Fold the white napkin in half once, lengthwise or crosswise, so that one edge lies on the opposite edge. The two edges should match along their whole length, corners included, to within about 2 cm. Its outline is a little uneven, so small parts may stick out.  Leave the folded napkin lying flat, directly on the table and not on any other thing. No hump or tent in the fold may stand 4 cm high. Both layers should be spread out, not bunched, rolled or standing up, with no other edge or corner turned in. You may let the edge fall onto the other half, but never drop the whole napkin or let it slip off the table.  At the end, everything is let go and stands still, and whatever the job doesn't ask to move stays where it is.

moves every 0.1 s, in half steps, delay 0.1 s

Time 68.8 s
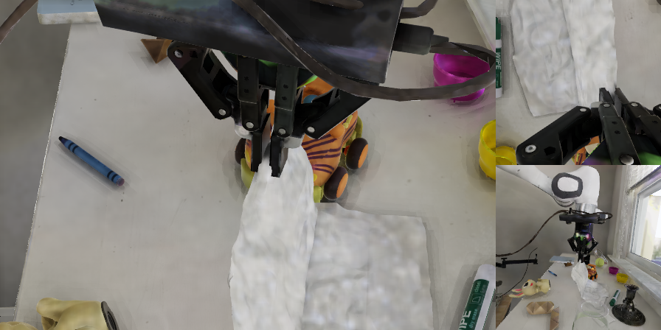C544 R504592350499600500404499528009e389502328

R497498495
R501500496
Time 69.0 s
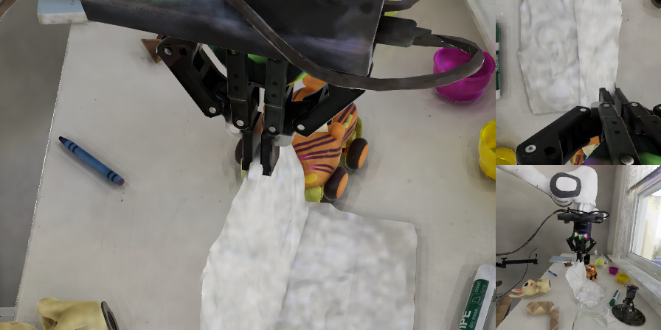C544 R504592350499600500404499529009e388502328

R505502497
R508504499
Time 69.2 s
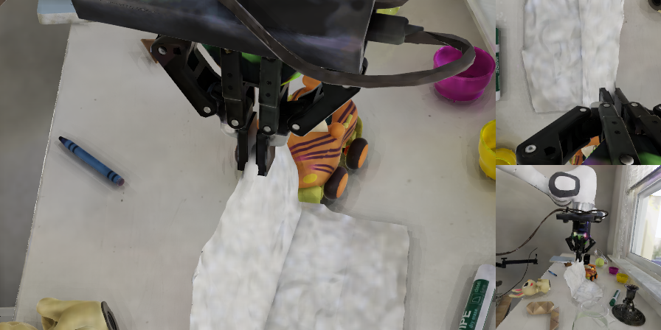C544 R503592349499600500404499529009e388502328

R509504502
R509504502
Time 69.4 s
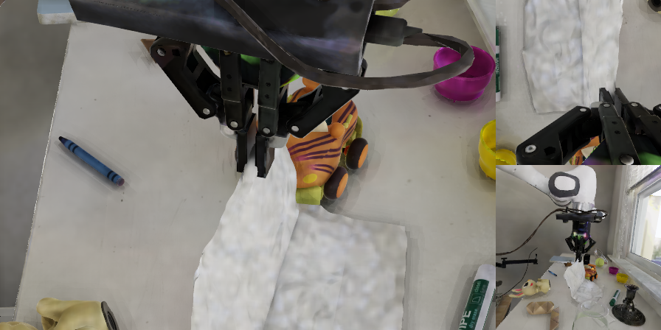C544 R503592350499600500404500529009e388502328

R507502501
R507502501
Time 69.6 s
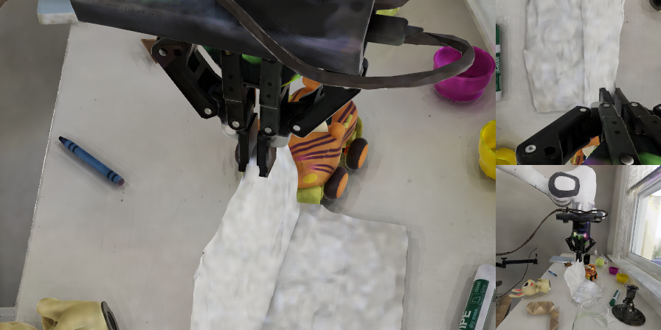C544 R504592350500600500404500529009e388502328

R506502499
R506502499
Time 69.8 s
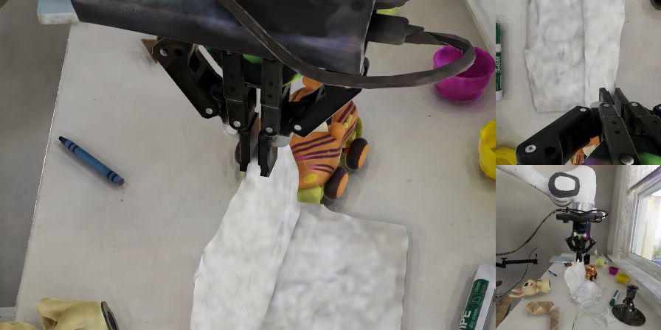C544 R504592350500600500404500529009e388502328

R504502501
R503502500
hold
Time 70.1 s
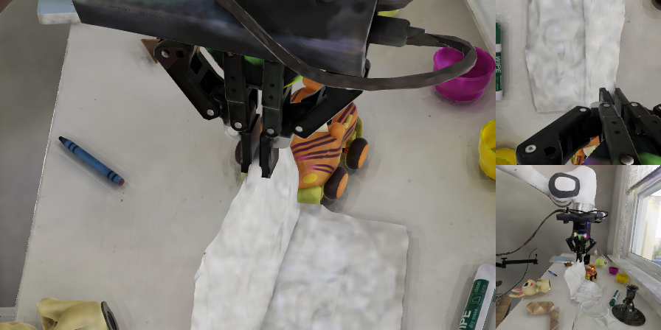C544 R504593350500600500404500529009e388502328

hold
hold
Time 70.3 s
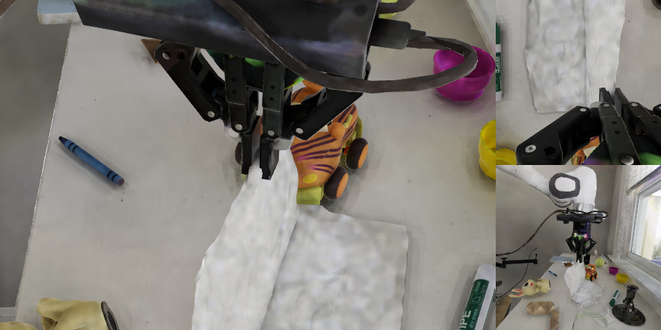C544 R504593350500600500404500529009e388502328

R503496500
R503496500
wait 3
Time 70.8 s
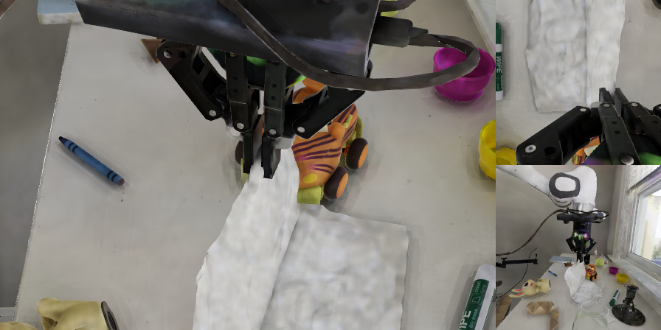C544 R504592350500600500404500529009e388502328

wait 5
R525504494
R553506488
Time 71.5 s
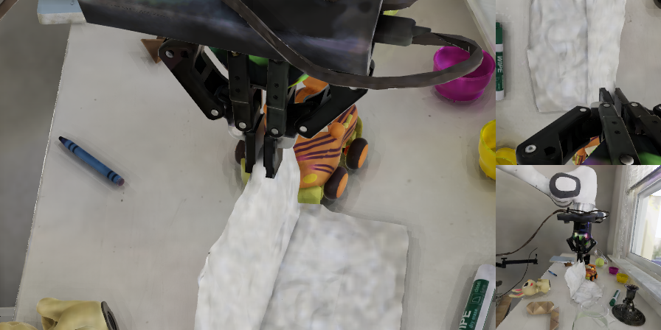C544 R505592350500600499404500529009e389502328

R572508483
R578512482
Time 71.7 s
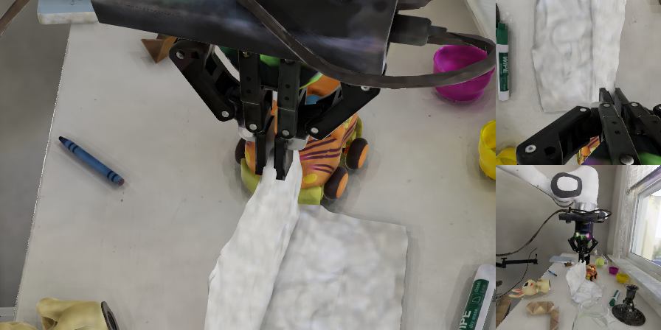C544 R509592348501600498404501529009e392502330

R573514489
R555510498
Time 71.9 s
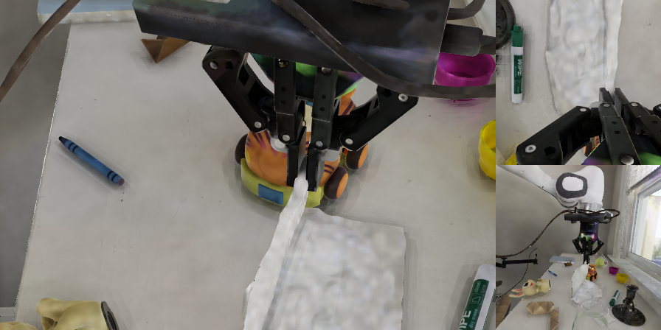C544 R514593346500600497404501529009e397503332

R544512502
R536512503507498501491
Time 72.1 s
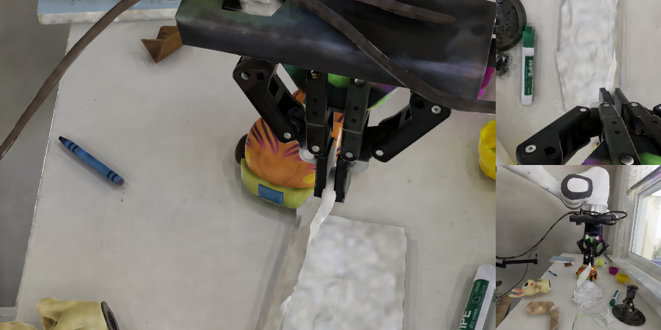C544 R518594345500600497404501529009e401503334

R530512504507498501491
R526512503507500501491
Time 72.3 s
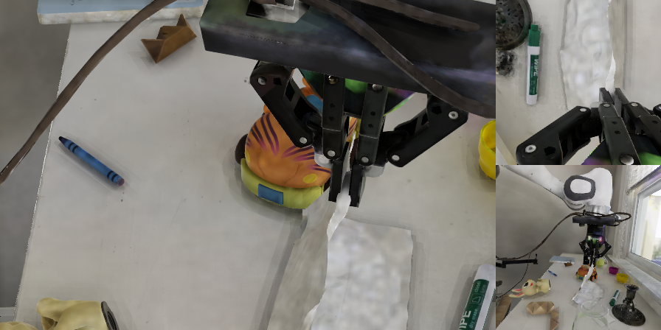C544 R519595345499600497404500529009e402504335

R525512504506500499491
R525512504507500498491
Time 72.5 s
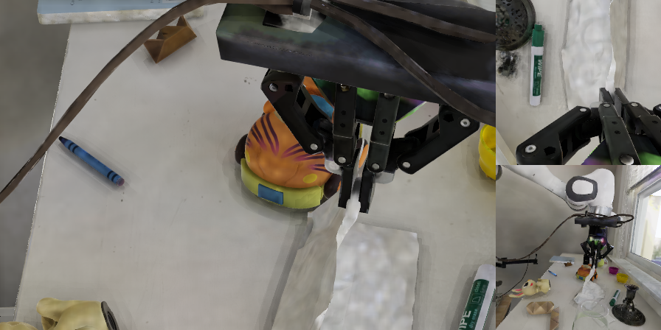C544 R520596344499600497404500529009e404504335

R523512506507498498491
R522512505507498498491
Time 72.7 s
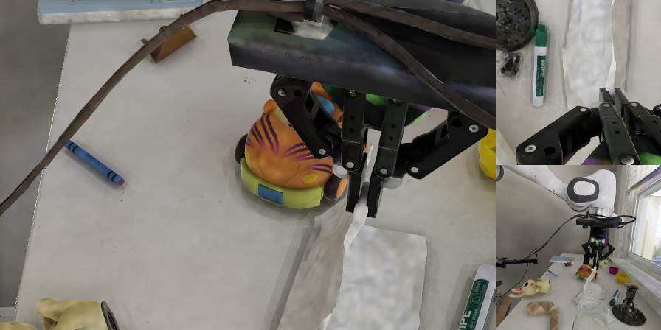C544 R522597344499600497404500529009e405504336

R516508505507498498491
R512506507507500498491
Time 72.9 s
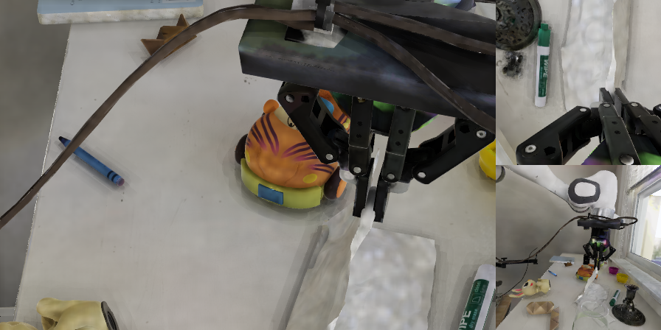C544 R523597344499600497404500529009e406505336

R509502507507500498491
R507500508507500498491
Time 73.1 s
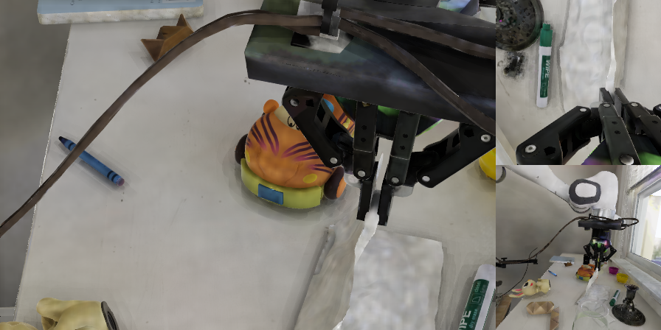C544 R523598344499600497404500529009e407505336

R507500508507500498491
R505500509507500498491
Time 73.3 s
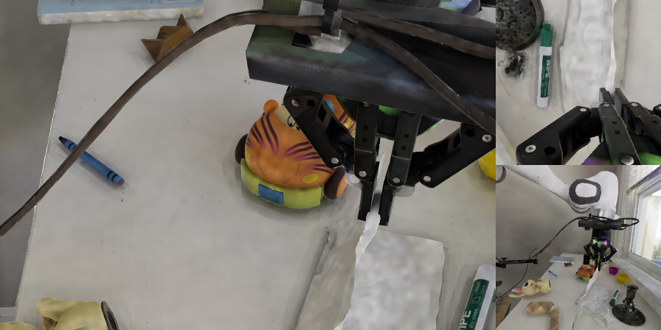C544 R523598344499600498404500529009e407505336

R505502507
R502502504
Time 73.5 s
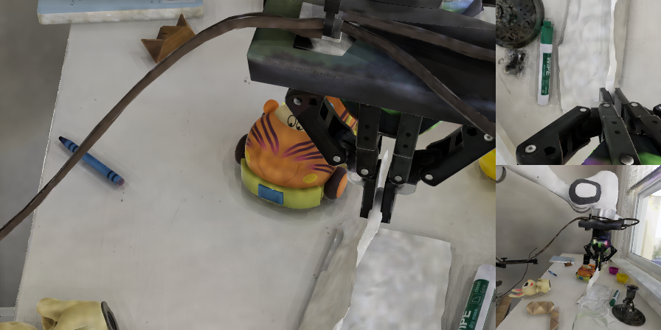C544 R524598345500600499404500529009e407505336

hold
hold
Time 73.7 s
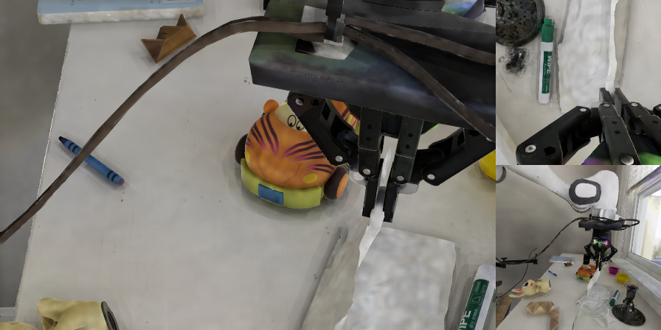C544 R524598345500600500404500529009e407505336

hold
hold
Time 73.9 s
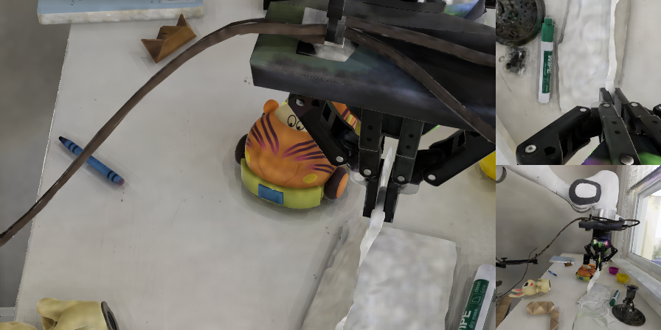C544 R524598345500600500404500529009e407505336

hold
R511512499503498515491
R527524495509498530491
R536536490512500543491
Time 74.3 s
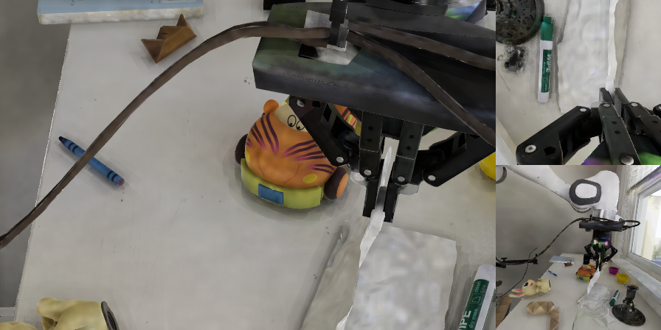C544 R524599345494600504404493529009e412506338

R544544486512500550491
R538536487506500538540
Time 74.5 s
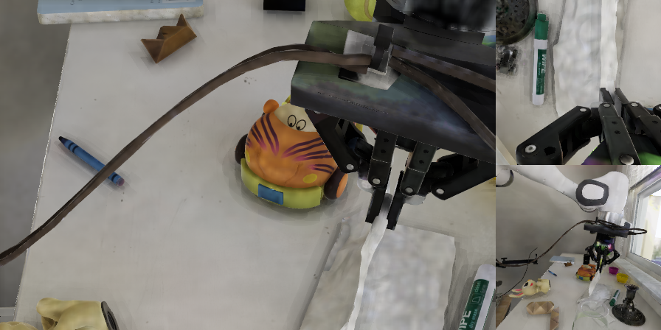C544 R527602344483598508406482529010e421510341

R530524491500498526540
R515506497499498514540
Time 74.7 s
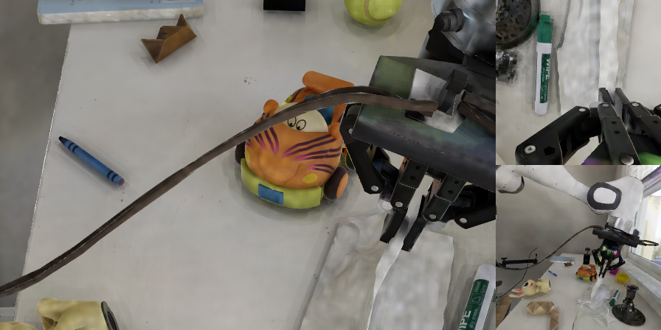C544 R529605343479597508407477528019e426513343

R503490500498498509531
R496482499499500507522
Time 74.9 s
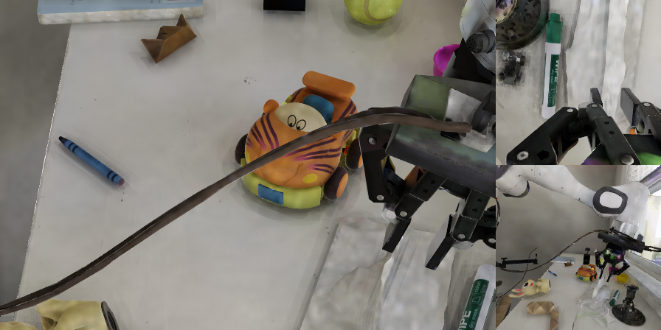C544 R531606344477597507407476528036e429514344

R491482498501500506514
R492488497501500506505
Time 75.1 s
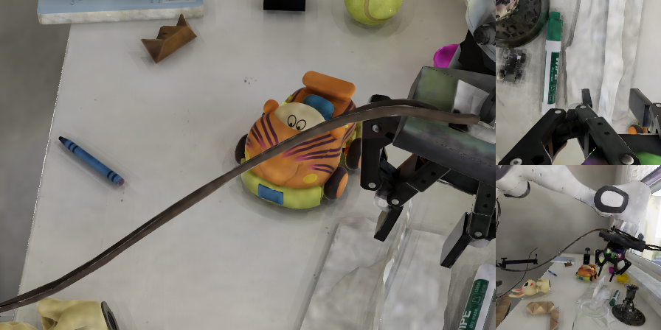C544 R530605344476597507407475527050e429515344

R495498496
R497504498
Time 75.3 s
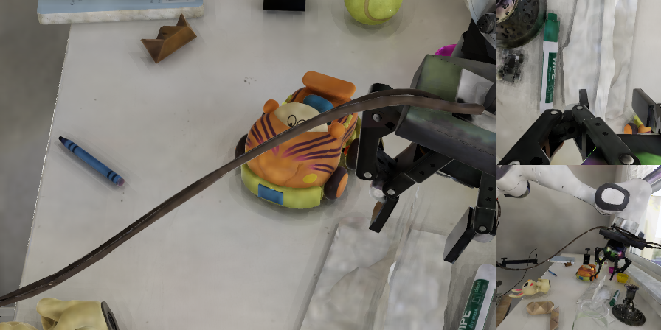C544 R530603343475597508407474528050e429515344

R499506502
R500506503
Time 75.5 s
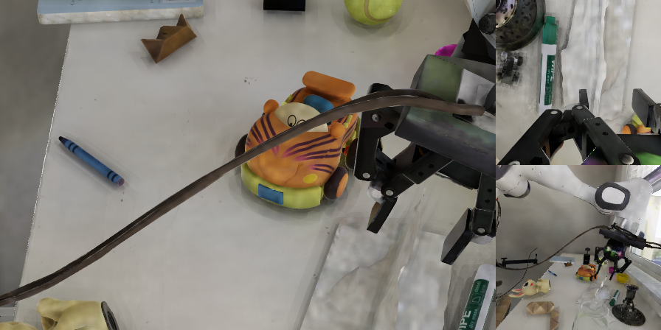C544 R529604343475596508408473528050e429515344

R502504504
hold
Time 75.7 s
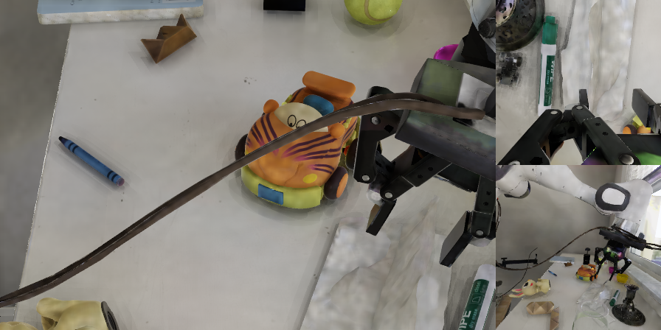C544 R529604343474596507408473528050e429515344

hold
R498460493497500485538
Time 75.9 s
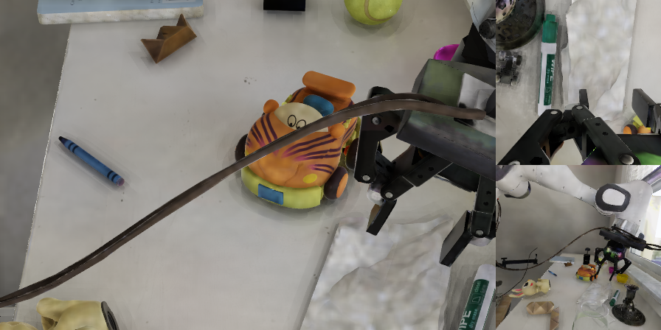C544 R530604344474596507408473527050e430515344

R496422486491502473538
R475388473487502459535
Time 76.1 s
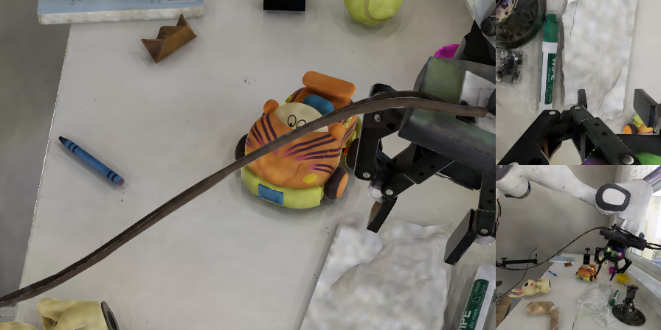C544 R532600342480598506406479527065e427513343

R450368463483502451527
R442402477490502461518
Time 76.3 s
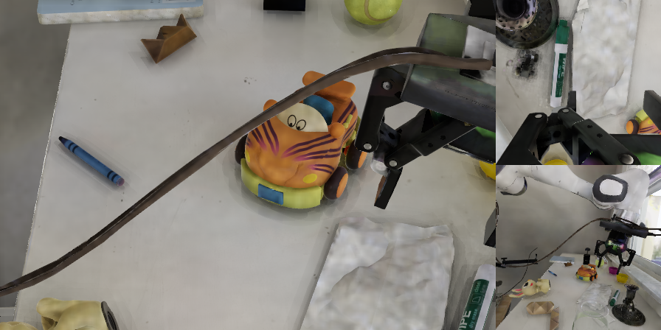C544 R532592340488599502405488528078e421510341

R443446491495502473510
R456488501498502486500
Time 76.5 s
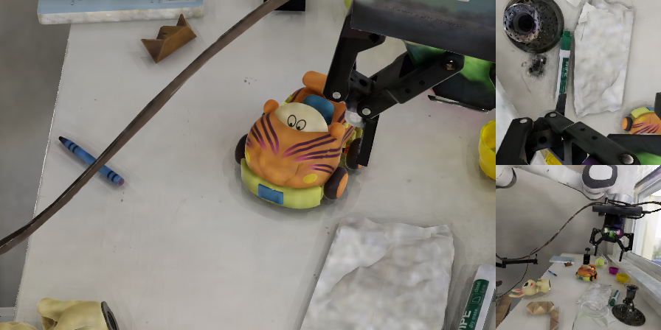C544 R528583338495600502404495527088e412506338

R475516503496504492500
R488524503495504493500
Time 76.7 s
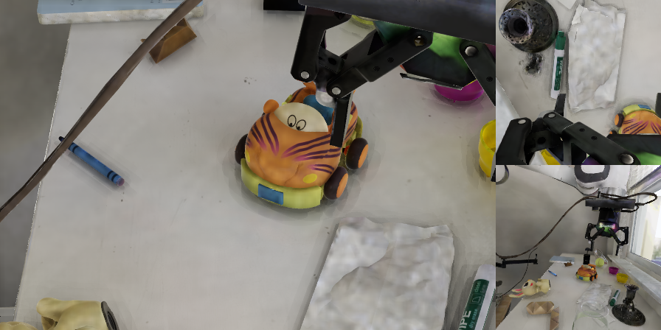C544 R526583338496600502404496527088e409505336

R492520504494504495500
R490510503497502495500
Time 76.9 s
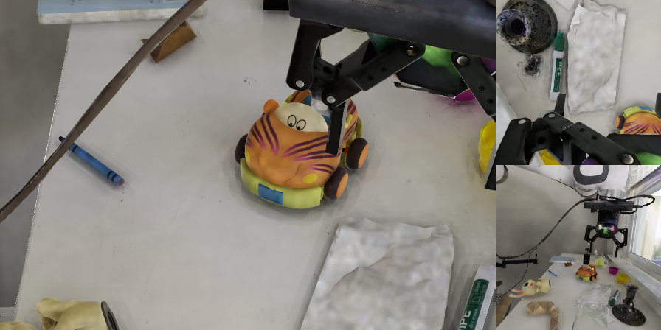C544 R526585338497600501404497528088e408505336

R489502501
R491496498
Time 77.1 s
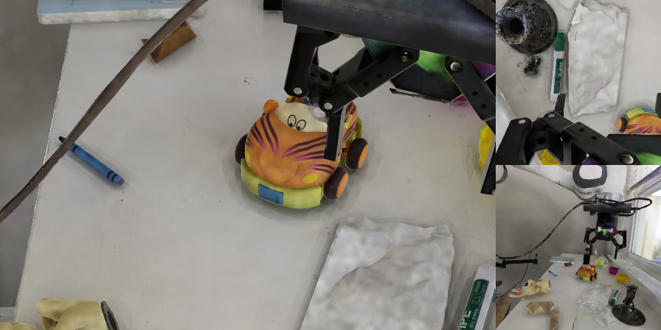C544 R525586339498600500404499528088e407505336

R494494495
R498496496
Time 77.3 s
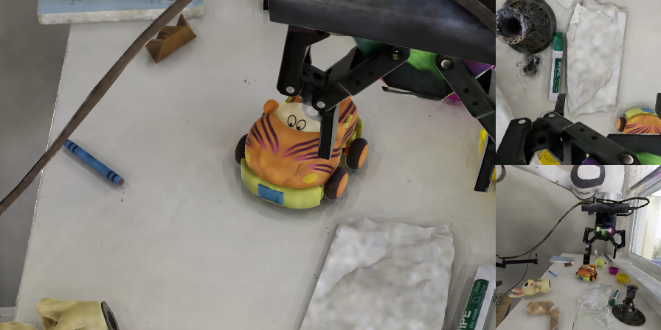C544 R524585339499600500404499529088e405504335

R502500497
R504504498
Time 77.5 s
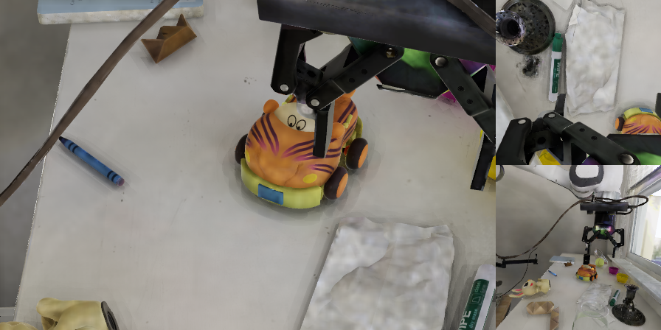C544 R524585338500600501404499529088e405504335

R506504499
R504504501
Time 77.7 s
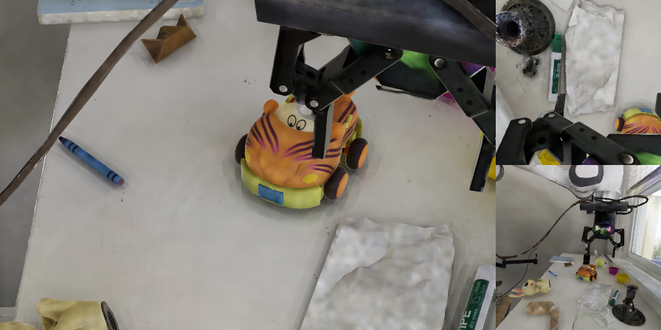C544 R524585339499600500404499529088e405504335

R506502499
R506502499
R506502499
R506502499
R506502499
R506500499
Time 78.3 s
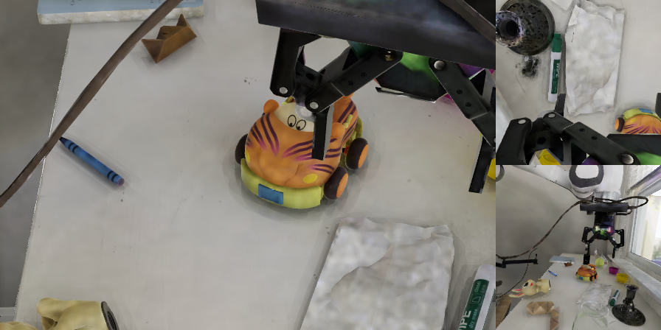C544 R524586339499600500404499529088e405504335

R506498499
R504496498
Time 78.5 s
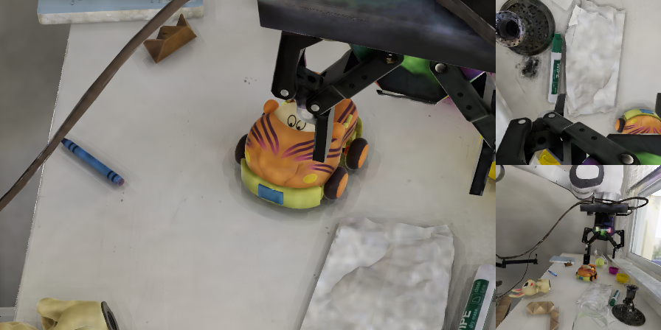C544 R524586339499600500404499529088e406504335

R503496500
R503496500
